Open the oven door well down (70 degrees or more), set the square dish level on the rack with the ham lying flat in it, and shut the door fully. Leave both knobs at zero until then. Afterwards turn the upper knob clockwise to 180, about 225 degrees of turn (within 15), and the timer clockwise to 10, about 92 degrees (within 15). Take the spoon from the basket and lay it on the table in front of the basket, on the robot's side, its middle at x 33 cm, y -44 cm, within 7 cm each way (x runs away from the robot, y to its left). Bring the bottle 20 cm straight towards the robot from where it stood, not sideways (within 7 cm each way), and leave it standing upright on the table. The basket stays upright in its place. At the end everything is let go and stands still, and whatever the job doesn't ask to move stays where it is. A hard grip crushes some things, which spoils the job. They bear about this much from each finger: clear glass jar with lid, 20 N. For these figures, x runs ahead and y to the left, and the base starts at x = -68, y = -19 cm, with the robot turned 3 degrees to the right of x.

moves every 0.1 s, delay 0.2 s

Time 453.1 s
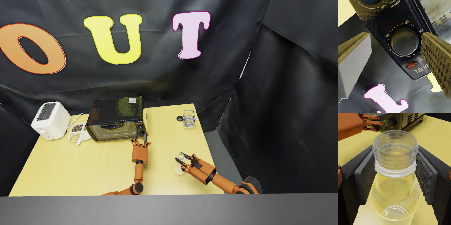C549 R514685335436542564571500571033e624647229 L457699381492511599412452498049e410650259 E500548

L499515499494501459500
L499515499494501459500
L499514500495501459500
L500514500495501459500
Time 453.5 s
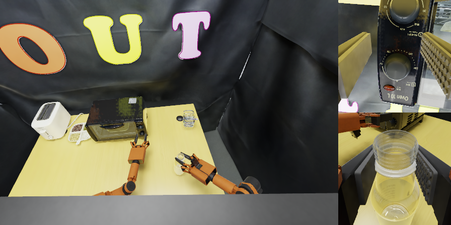C549 R514685335436542564571500571033e624647229 L456705381504521598402518500049e401650258 E500548

L500514500495501459500
L499513500495501459500
L499510506497502471500e496496513
L499506512498502483500e504497513
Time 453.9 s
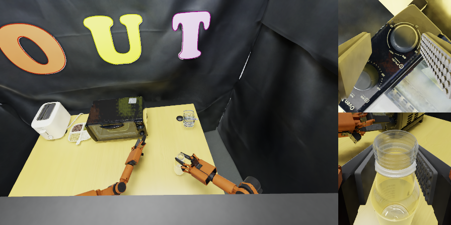C549 R514685335436542564571500571033e624647229 L456712380519521596435576496049e393648261 E500548

L499503515499501492500
L499501517
L501499510
L501499502
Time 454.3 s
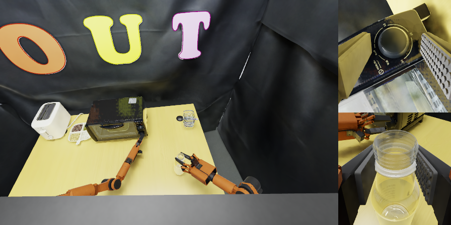C549 R514685335436542564571500571033e624647229 L455714386524519595454589494049e393646267 E500548

hold
hold
L501501500500500500475
L501501499500500500475
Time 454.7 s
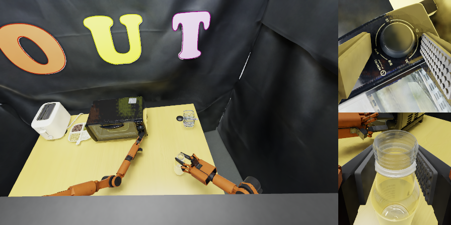C549 R514685335436542564571500571033e624647229 L454713388524518595454589495049e394645270 E500548

L501500499500500500482
L500501500500500500492
L500501500500500500492
L501501500500500500492
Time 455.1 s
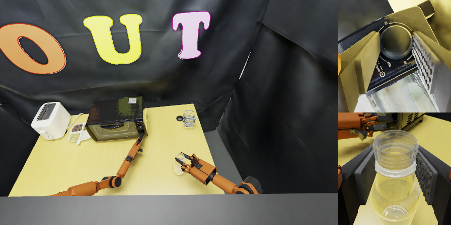C549 R514685335436542564571500571033e624647229 L455714387525518595454588495032e394645269 E500548

L501500500499500511490
L500500500498500522490
L500501500497499527490
L501502499497499520490
L502501498497500520490
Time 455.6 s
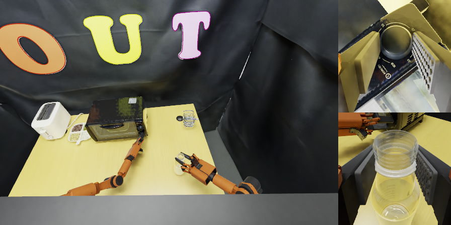C549 R514685335436542564571500571033e624647229 L455714387520525595434575494032e394647265 E500548

L500502499497500518490
L502501499496499523490
L502501500496500537490
L502502499495499541490
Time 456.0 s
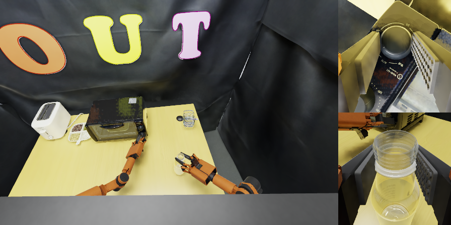C549 R514685335436542564571500571033e624647229 L455714387509534593413549491032e402649259 E500548

L504500500495499539490
L504500501496500539490
L502500500496500540490
L503499501497500530490e531484531
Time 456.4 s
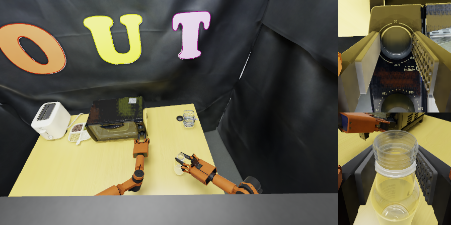C549 R514685335436542564571500571033e624647229 L455714387486539591401488490032e419649260 E500548

L504499501498500520490e522485529
L503499502499500511490
L502499502
L501501500
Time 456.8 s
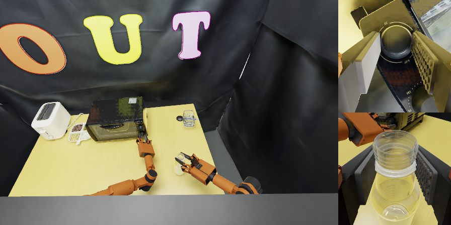C549 R514685335436542564571500571033e624647229 L455714387470534589414450490031e431643270 E500548

hold
hold
L501500500500500499525
L501500499500500499525
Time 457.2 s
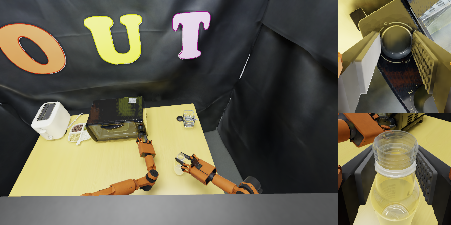C549 R514685335436542564571500571033e624647229 L455714387469534589415448490031e432643271 E500548

L502501489500501500520
L502501479500501500506
L498498477500505495500
L493494481501510491500e440521467
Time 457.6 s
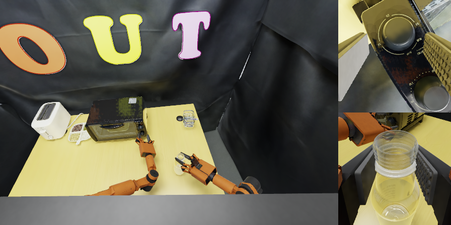C549 R514685335436542564571500571033e624647229 L457712385470534589414450491054e429644268 E500548

R484499492500499499500 L489493483501513489500e431515472
R468498485500497499500 L488491485501515488500
R461497482500497500500 L488491486501514489500
R462496483500497501500 L489491486501514489500
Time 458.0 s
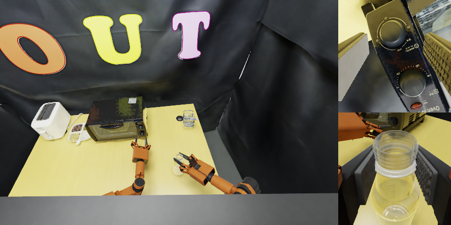C549 R507687328435542564570499571033e619651223 L452711373489535593408462504054e405653251 E500548

R462497482500497501500 L488490487502515488500
R461499482500497500500 L488489487502515489500e444486491
R461501482 L493494492501508495500e473494490
R462501483500498500500 L498499497
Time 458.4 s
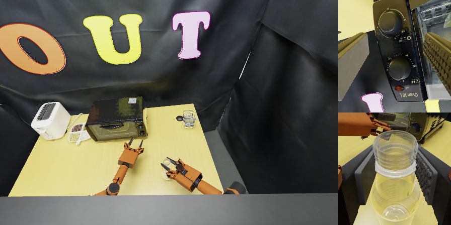C549 R491685321432541561567499575033e606653220 L448707367517532593405480524054e380650246 E500548

R463502483500497500500
R463503483
R476508489500499500500
R487512494
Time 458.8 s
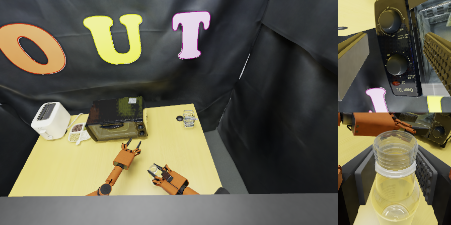C549 R475686313431542558564499577033e594654216 L447706366521532592406482528054e374649243 E500548

R496512498 Le503502494
R499508500 Le503503494
R500504500
hold
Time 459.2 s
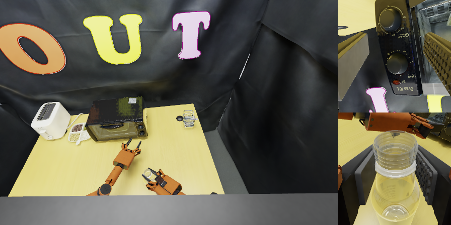C549 R470690310430542558563500577033e590654214 L447706366521532592406482528054e375649243 E500548

hold
hold
R500501500500499500524
R500500500500499500524
R504485498500500500516
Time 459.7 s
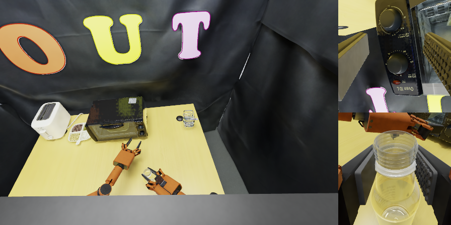C549 R470690310430541558563499577036e590654215 L447706366521532592406483528054e375649242 E500548

R507471494
R509468493
R509466493
R522476514497502498500
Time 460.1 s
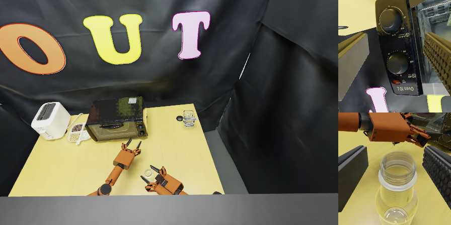C549 R471682309429542557563500578055e590653213 L447706366521532592406483528054e375649242 E500548

R535487533494505495500
R541496544493506494500
R543500550492506494500
R543501552492506494500
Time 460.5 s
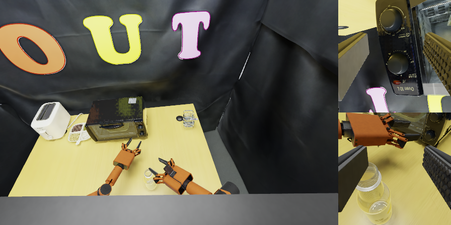C549 R483674317435549558567500575055e590653216 L447706366522532592406483528054e375649242 E500548

R542501552493506494500
R543501552493506493500
R543500553493506493500
R542500552493506494500
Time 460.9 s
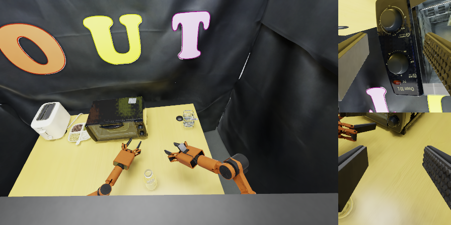C549 R502676339446562557574502567055e588654235 L447706366522532592406483528054e375649242 E500548

R543500552493506494500
R543500551493506494500
R542500551493506494500
R538500546494505494500
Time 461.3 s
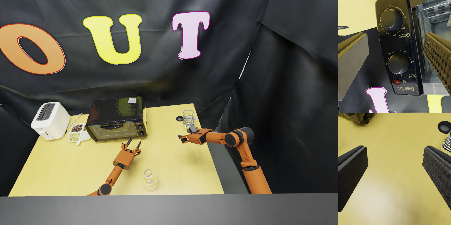C549 R521677361458573554580502560055e589651257 L447706366522532592406483528054e375649242 E500548

R535501541495504495500
R532503537496503497500
R530503533497503497500
R529504531497503497500e502486524
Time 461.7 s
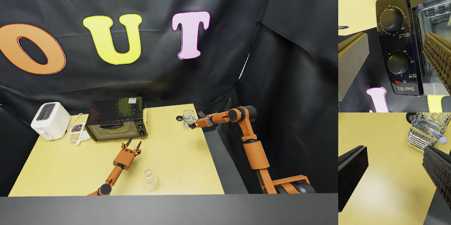C549 R537679380469581549585501553055e591644276 L447706366522532592406483528054e375649242 E500548

R528504530497502497500e502485524
R514501517
R503497506
R500498502
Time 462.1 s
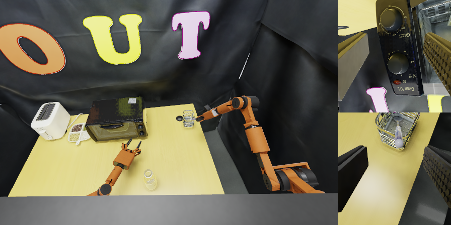C549 R549682392474585546587499550055e593638285 L447706366521532592406483528054e375649242 E500548

hold
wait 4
R497510505497501498482
R494521510493501496482
R492522512493501496488
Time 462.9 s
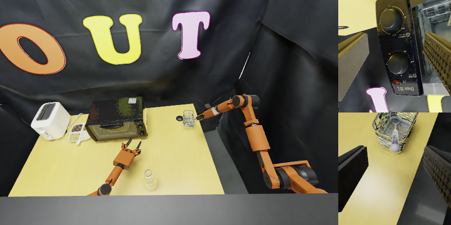C549 R549682393475586545587499550052e592636288 L447706366522532592406483528054e375649242 E500548

R492520512493501497500
R494517509496501498500
R495512508
R496512506
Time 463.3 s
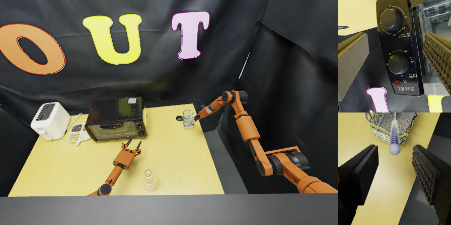C549 R546691398480591537587499549035e587630295 L447706366521532592406483528054e375649242 E500548

R498512505
R499506503
hold
hold
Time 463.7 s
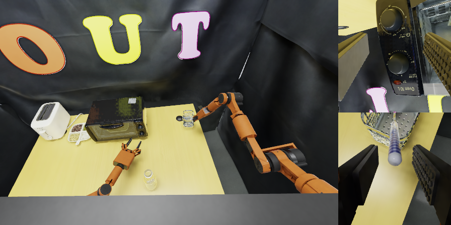C549 R545697400481591536588499548035e585628297 L447706366522532592406483528054e375649242 E500548

hold
R499500502499500500495
R497499504499500500495
R498498503500500500491
R500500500500500500491
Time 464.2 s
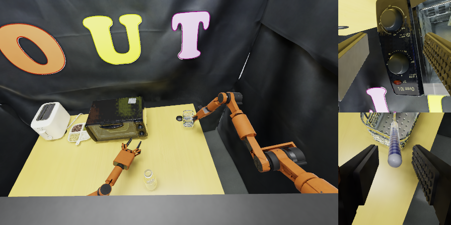C549 R545696401481592536588500548032e584627298 L447706366522532592406483528054e375649242 E500548

R500501500500500500491
R500501500500500500491
R500501500500500500491
R500500500500500500492
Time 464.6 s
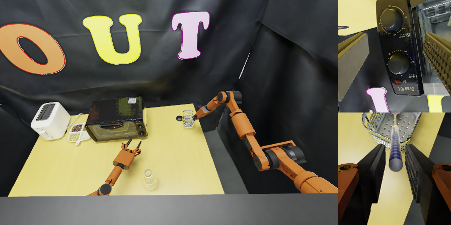C549 R544696401481591536588500548019e584627299 L447706366522532592406483528054e375649242 E500548

R500500500500500500494
R500501500500500500495
R500501500500500500495
R500500500500500500505
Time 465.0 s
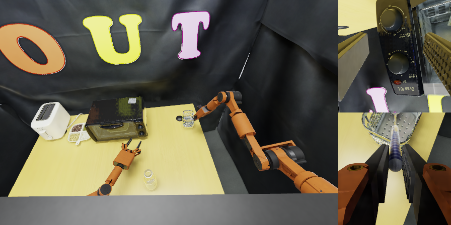C549 R544696401481591536588500548013e584627299 L447706366522532592406483528054e375649242 E500548

hold
hold
R502492496
R504483492
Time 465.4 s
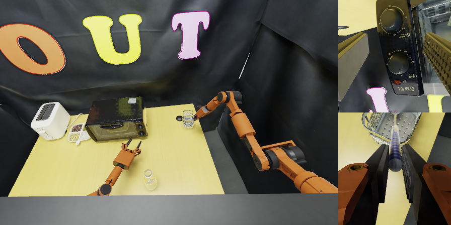C549 R544696401481591536588500548013e584627298 L447706366522532592406483528054e375649242 E500548

R506473489
R507465488
R508462486
R508459486
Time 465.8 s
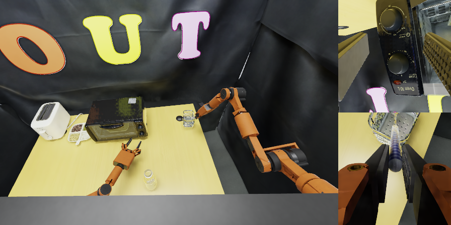C549 R546686398481591536587499549013e586628297 L447706366521532592406483528054e375649242 E500548

R508458486
R507458487
R504477493
R501495499
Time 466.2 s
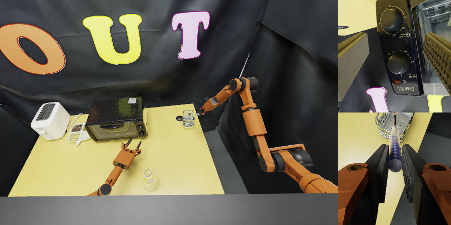C549 R549669391481592536587499549013e589628298 L447706366521532592406483528054e375649242 E500548

hold
hold
R493501478
R486501455500499500500
R486512453
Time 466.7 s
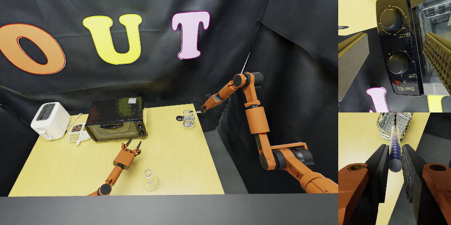C549 R549664389481591536588499548013e590628297 L447706366521532592406483528054e375649242 E500548

R488523458500498500500
R491538468
R494546479
R496548482
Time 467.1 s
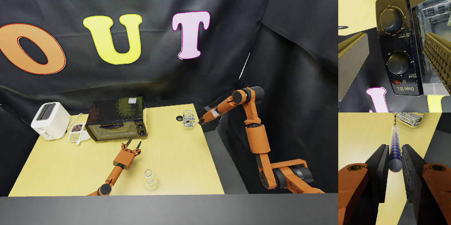C549 R544671371480591536587499550013e590638285 L447706366522532592406483528054e375649242 E500548

R496548483
R497543487
R498537491
R501529492499499500500
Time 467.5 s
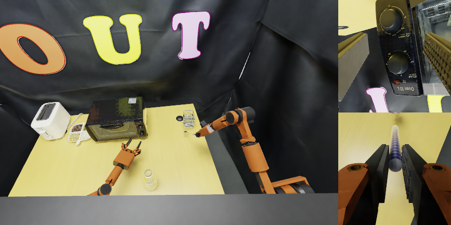C549 R542690363480591536587500550013e591645272 L447706366521532592406483528054e375649242 E500548

R503524492
R507521488498500499500
R510521482497500498500
R510522482497500498500
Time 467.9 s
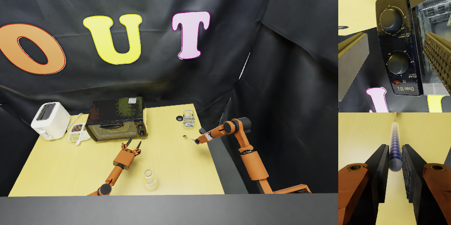C549 R543702361480591535586500550013e592648266 L447706366521532592406483528054e375649242 E500548

R510524483497500498500
R509525485497500498500
R508526486497500498500
R506526488497500498500
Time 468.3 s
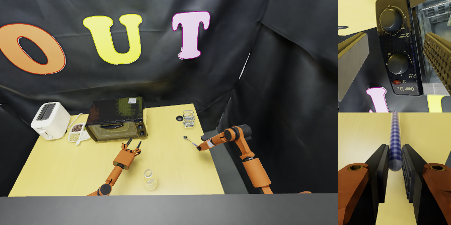C549 R546711354482593531586500550013e594650260 L447706366521532592406483528054e375649242 E500548

R506526490497500498500
R504519494
R502513496
R501511497499500499500
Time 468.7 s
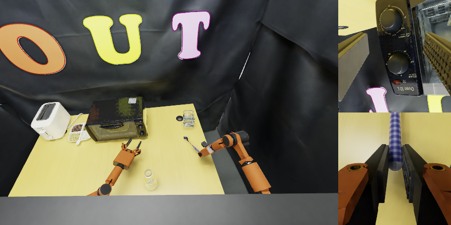C549 R549721349485595528587500550013e595651258 L447706366522532592406483528054e375649242 E500548

R501512497498500499500
R501512498
R501511498499499499500
R501506499
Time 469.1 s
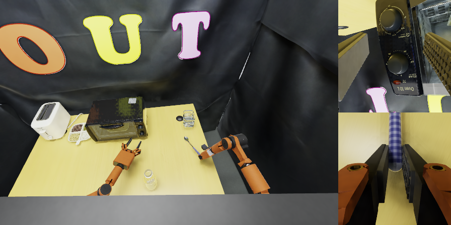C549 R550727347486596525587499550013e595651257 L447706366522532592406483528054e375649242 E500548

hold
hold
hold
R499500500500500500524
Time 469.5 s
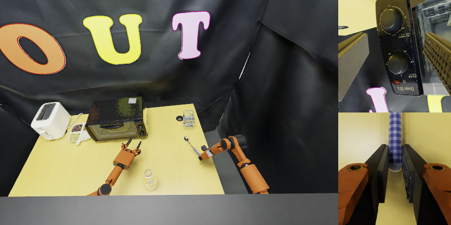C549 R551729347486596525586499550013e595651257 L447706366522532592406483528054e375649242 E500548

R500500500500500500524
R500489501500500500518
R499478500
R498467504
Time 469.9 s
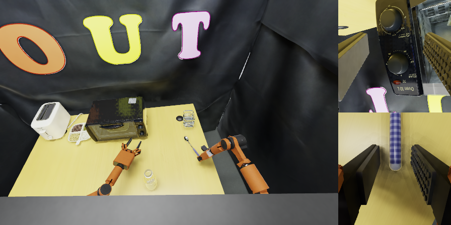C549 R550729347487596524586499551033e595651257 L447706366522532592406483528054e375649242 E500548

R497459507
R496456508
R496456508
R497475505
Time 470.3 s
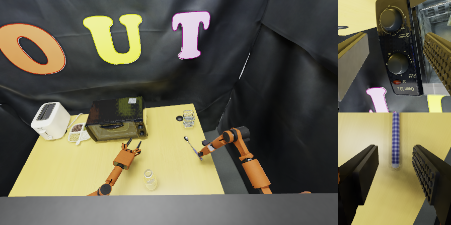C549 R550714348487596524586499551035e594650261 L447706366522532592406483528054e375649242 E500548

R499494502
hold
hold
hold
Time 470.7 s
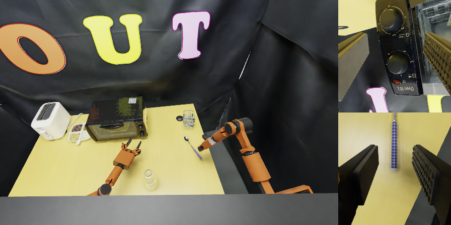C549 R548704351486596525586499551035e593648265 L447706366522532592406483528054e375649242 E500548

hold
hold
hold
hold
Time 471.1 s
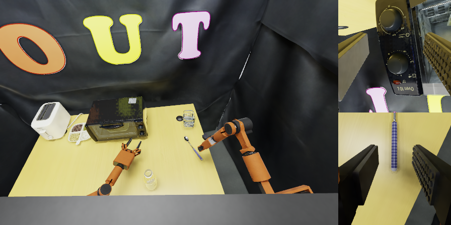C549 R549704351487596525586499551035e593648265 L447706366522532592406483528054e375649242 E500548

hold
hold
hold
hold
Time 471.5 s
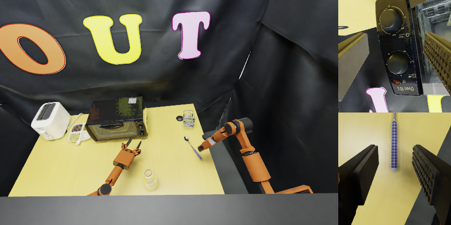C549 R549704351487596525586499551035e593648265 L447706366522532592406483528054e375649242 E500548

hold
hold
hold
hold
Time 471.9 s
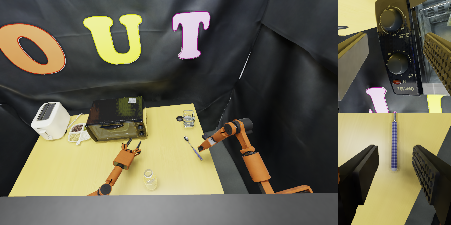C549 R549704351487596525586499551035e593648265 L447706366522532592406483528054e375649242 E500548

done
